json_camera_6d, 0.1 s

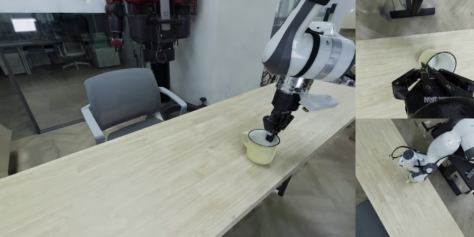R 319 66 600, -12 89 43, -88 11 -47, 10. Camera 432, -2 -87 -50
{"arm": {"position": [0.319, 0.066, 0.600], "rotation": [0.468, 0.435, -0.769, -0.876, 0.109, -0.471], "gripper": 0.010}}

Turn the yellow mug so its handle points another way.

{"arm": {"position": [0.311, 0.050, 0.601], "rotation": [0.666, 0.352, -0.657, -0.739, 0.195, -0.645], "gripper": 0.000}}
